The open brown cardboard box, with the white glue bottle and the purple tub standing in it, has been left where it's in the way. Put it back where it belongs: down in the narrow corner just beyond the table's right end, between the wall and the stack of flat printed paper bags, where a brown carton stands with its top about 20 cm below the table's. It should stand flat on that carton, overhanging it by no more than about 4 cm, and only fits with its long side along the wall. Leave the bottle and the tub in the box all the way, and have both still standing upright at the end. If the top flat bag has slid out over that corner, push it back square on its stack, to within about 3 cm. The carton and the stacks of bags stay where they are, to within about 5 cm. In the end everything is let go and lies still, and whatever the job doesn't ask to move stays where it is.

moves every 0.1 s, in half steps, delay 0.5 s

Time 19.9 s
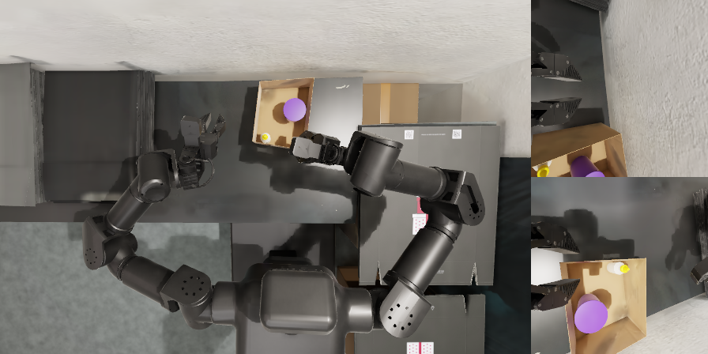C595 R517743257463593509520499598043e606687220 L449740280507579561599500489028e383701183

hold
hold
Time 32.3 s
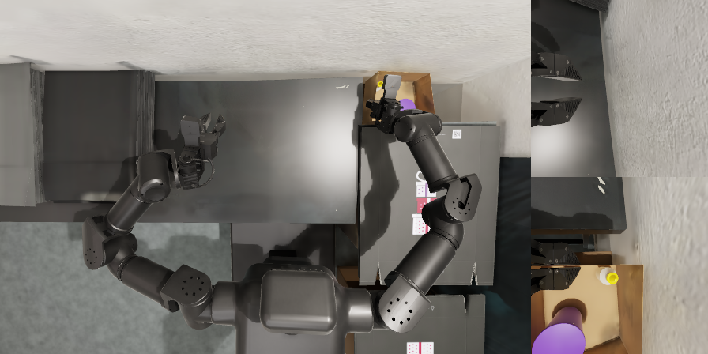C595 R594802303502594534600500494003e611699212 L449740280507579561599500489028e383701183

R503516500
R504512498
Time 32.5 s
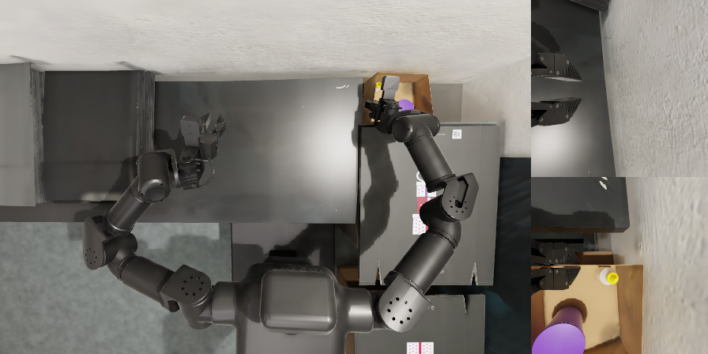C595 R594804303502594534600500494003e610700212 L449740280507579561599500489028e383701183

R502512497
R503514500
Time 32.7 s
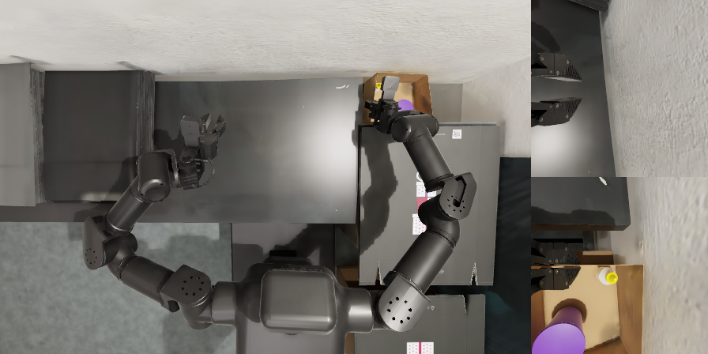C595 R594806303502594534600500494003e610700212 L449740280507579561599500489028e383701183

R501516498
R501514498
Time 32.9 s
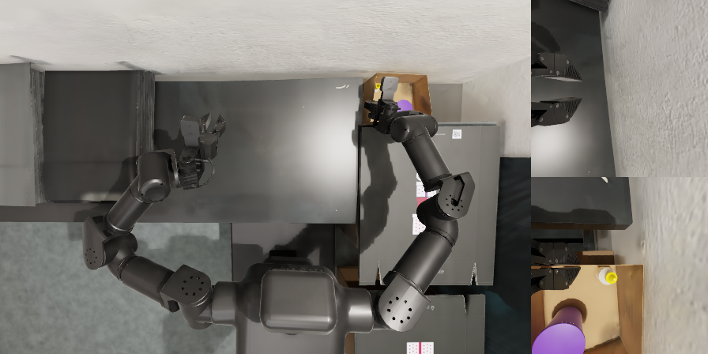C595 R594807303502594534600500494003e609701213 L449740280507579561599500489028e383701183

R504510498
R502506497
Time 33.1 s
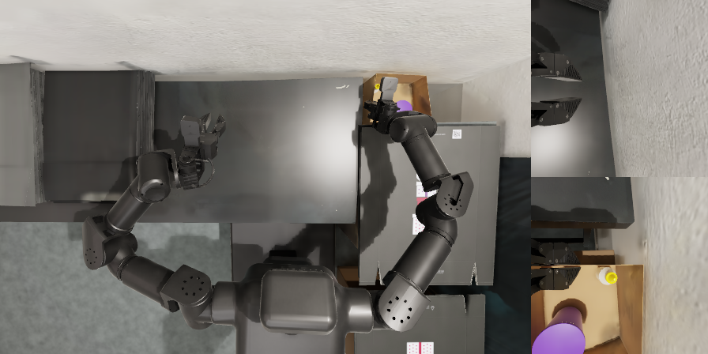C595 R594808303502594534600500494003e608701213 L449740280507579561599500489028e383701183

R502506497
R502504497
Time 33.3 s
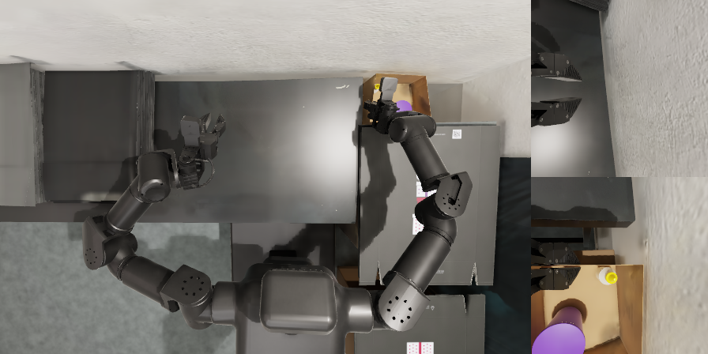C595 R594809303502594534600500494003e608702213 L449740280507579561599500489028e383701183

R502504497
R502504497
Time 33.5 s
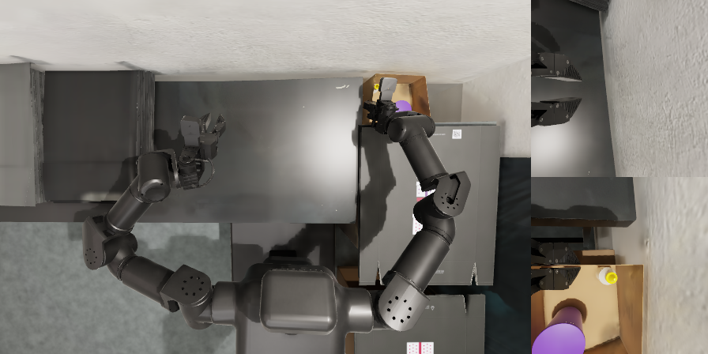C595 R594810303502594534600500494003e607702213 L449740280507579561599500489028e383701183

R502504497
R501504498
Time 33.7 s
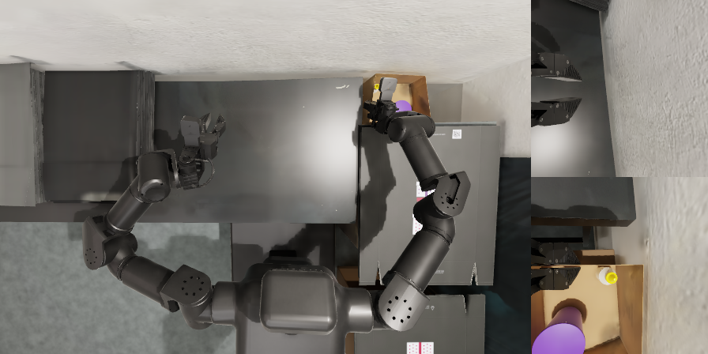C595 R594810303502594534600500494003e607702213 L449740280507579561599500489028e383701183

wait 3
R501500498500500500528
R501500498500500500528
R500490497500500500523
R497480498500498500509
R497458498
R497438500
R498414499
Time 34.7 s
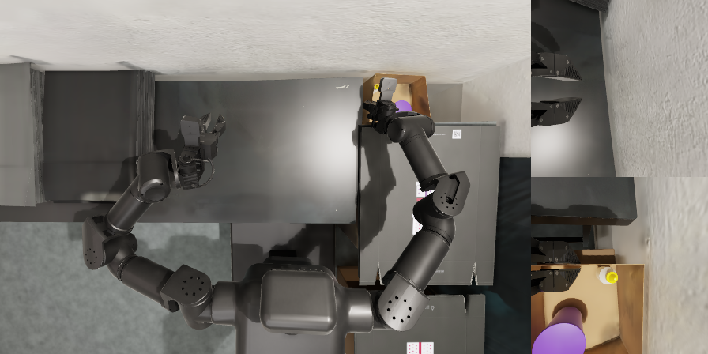C595 R595810303502594534600500494014e607702213 L449740280507579561599500489028e383701183

R496402495
R496392488
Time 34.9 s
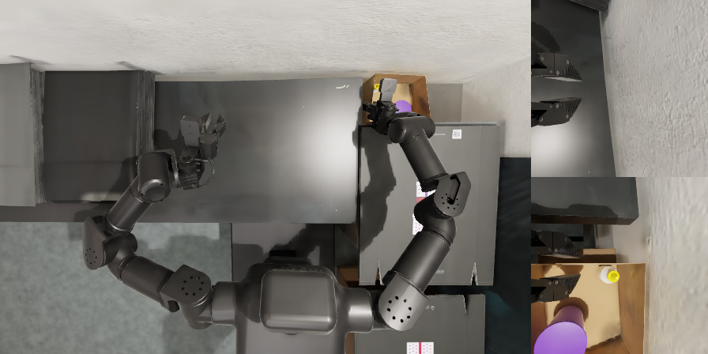C595 R595810302502594534600499494029e608702212 L449740280507579561599500489028e383701183

R497388480
R497388476e541476463
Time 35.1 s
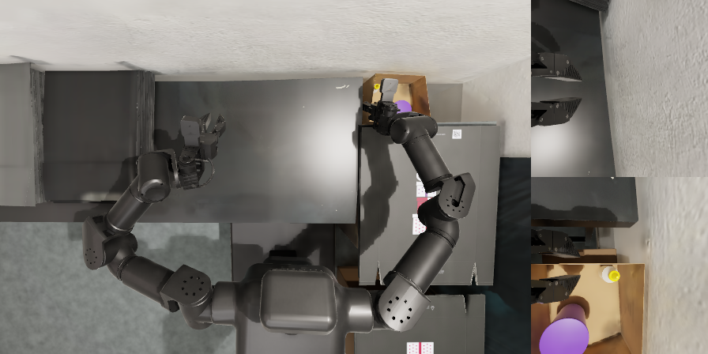C595 R595806301503594533600499495030e611700212 L449740280507579561599500489028e383701183

R497390473e538480463
R494394471
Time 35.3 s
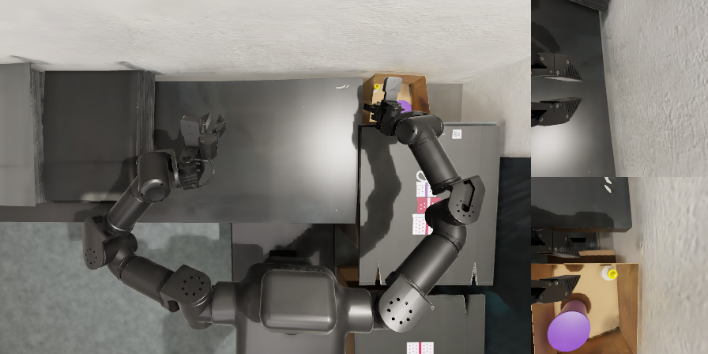C595 R595798300503594533600499494030e615697210 L449740280507579561599500489028e383701183

R498394469
R498430486
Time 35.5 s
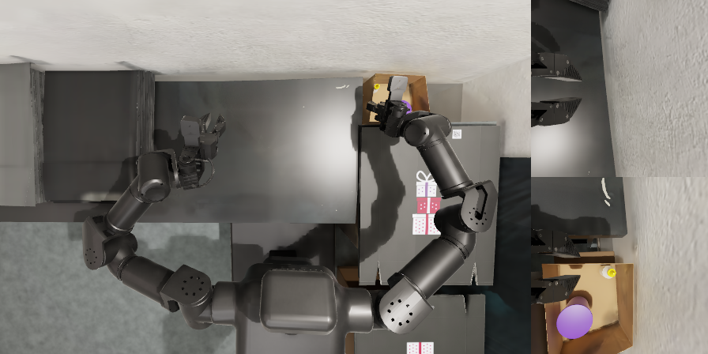C595 R595788298503594533600499494030e619693207 L449740280507579561599500489028e383701183

R498472499
R498496499
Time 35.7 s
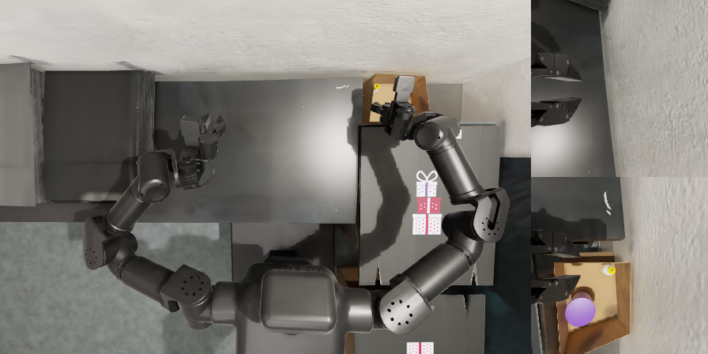C595 R595776295503594533600499494030e623690204 L449740280507579561599500489028e383701183

R498496499
R498496499
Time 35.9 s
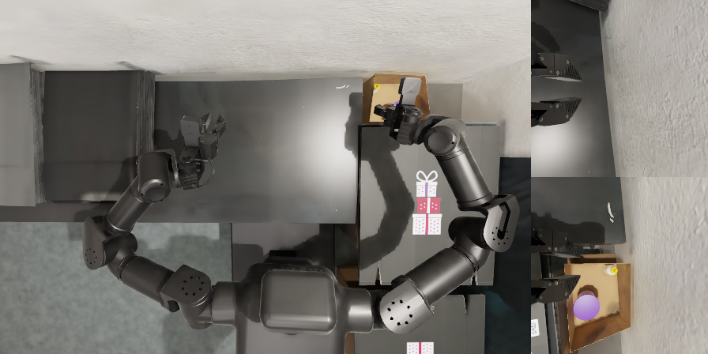C595 R595767291502594533600500494030e626687200 L449740280507579561599500489028e383701183

hold
hold
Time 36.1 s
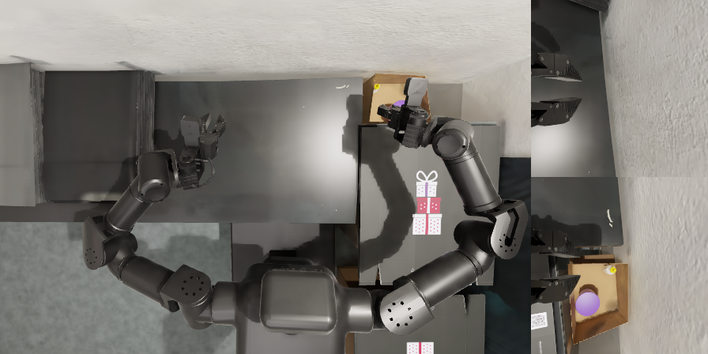C595 R595761290502594534600500494030e628685199 L449740280507579561599500489028e383701183

hold
hold
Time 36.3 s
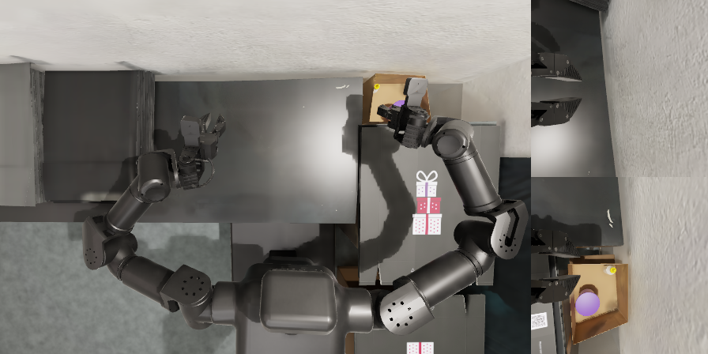C595 R595761290502594534600500494030e628685199 L449740280507579561599500489028e383701183

hold
hold
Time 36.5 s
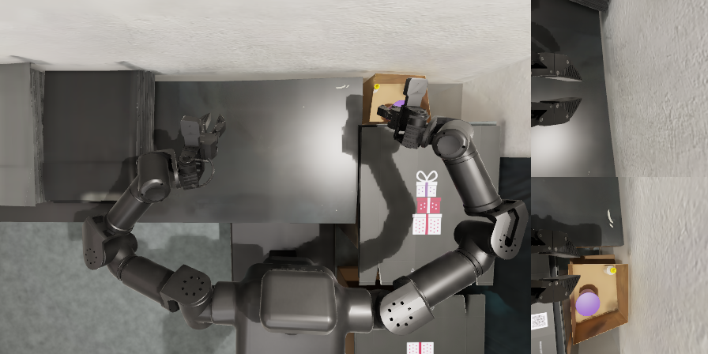C595 R595761290502594534600500495030e628685199 L449740280507579561599500489028e383701183

hold
hold
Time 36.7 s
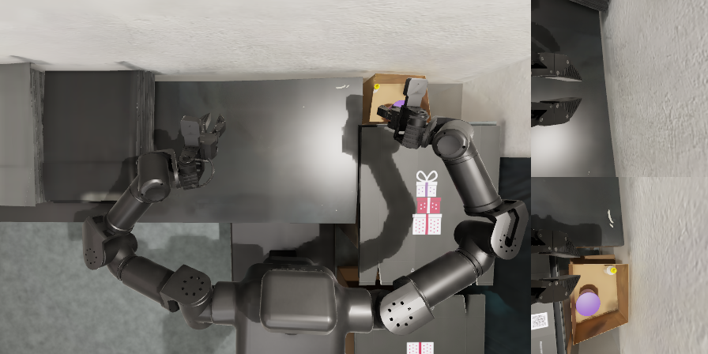C595 R595761290502594534600500495030e628685199 L449740280507579561599500489028e383701183

hold
hold
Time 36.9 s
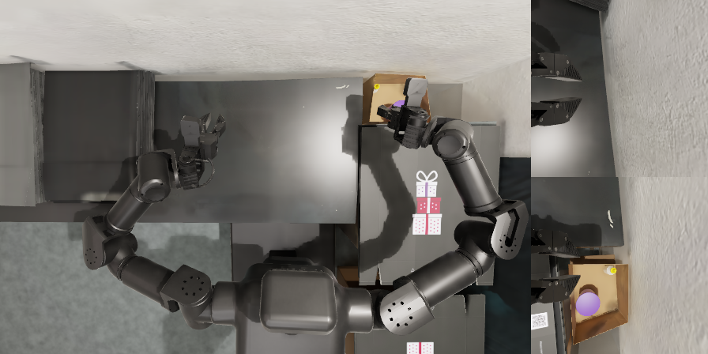C595 R595761290502594534600500495030e628685199 L449740280507579561599500489028e383701183

hold
hold
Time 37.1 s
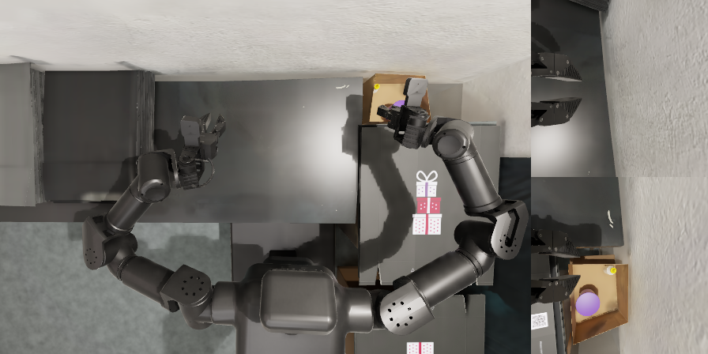C595 R595761290502594534600500495030e628685199 L449740280507579561599500489028e383701183

hold
hold
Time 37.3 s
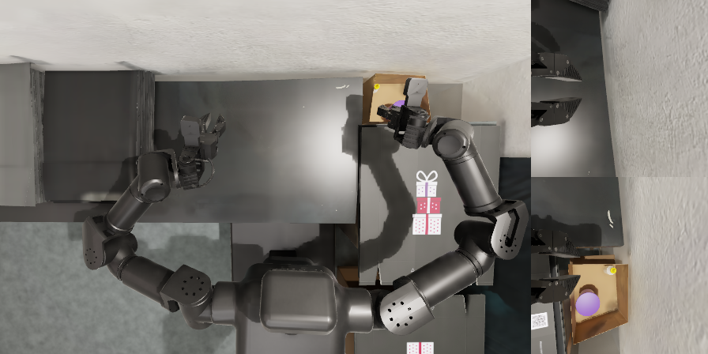C595 R595761290502594534600500495030e628685199 L449740280507579561599500489028e383701183

done
